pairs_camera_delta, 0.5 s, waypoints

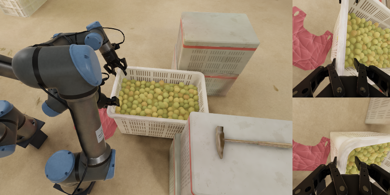R -152 -135 1065, 38 74 55, 92 -23 -33, 56. L -174 44 931, 37 25 89, 92 -23 -32, 56. Camera 1073, 0 -57 -82

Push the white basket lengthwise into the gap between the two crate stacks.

R: position x=+6 y=+1 z=-3 rotation rx=+0.1 ry=+0.0 rz=+0.0 grip=+1 | L: position x=+3 y=+1 z=+0
